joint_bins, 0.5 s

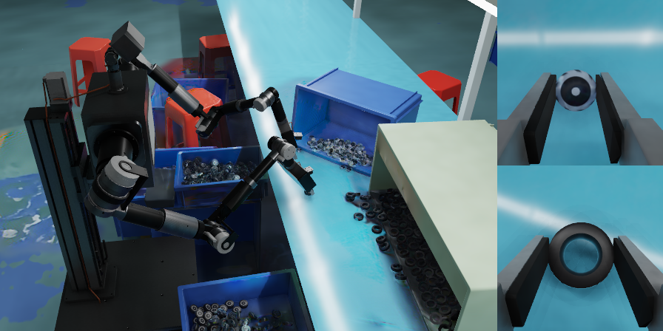R joints 144 -102 -112 -69 8 91 7, 639 -29 34, 50 19 -85, 35 -94 0, 34. L joints -133 -95 137 -89 -14 109 -50, 623 159 68, 33 0 -94, 0 -100 0, 21. Camera 212 -1491 1172, 11 82 -56, 99 -14 0

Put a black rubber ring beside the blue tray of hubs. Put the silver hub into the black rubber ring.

127 134 116 130 137 122 137 49 126 128 131 126 125 131 124 28
